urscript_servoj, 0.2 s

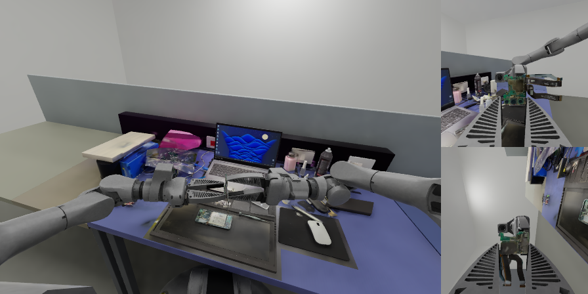R joints -22 -52 -85 -67 111 -65 62, 206 -14 224, -6 100 0, -1 0 -100, 57. L joints 59 54 48 -82 -58 -20 -66, 217 18 200, 7 -100 0, -100 -7 -2, 47. Base. Camera -238 27 594, 89 0 -46, 2 -100 5
servoj([-0.3927, -0.8995, -1.4769, -1.1623, 1.9423, -1.1352, 1.0744]) # right
rq_move(135) # right
servoj([1.0292, 0.9397, 0.8389, -1.4319, -1.0136, -0.3498, -1.1495]) # left
rq_move(155) # left
set_base([0.000, 0.000, 0.0000])

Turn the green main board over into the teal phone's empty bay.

rq_move(142) # right
servoj([1.0288, 0.9387, 0.8401, -1.4332, -1.0136, -0.3498, -1.1480]) # left
rq_move(156) # left
set_base([0.000, 0.000, -0.0002])
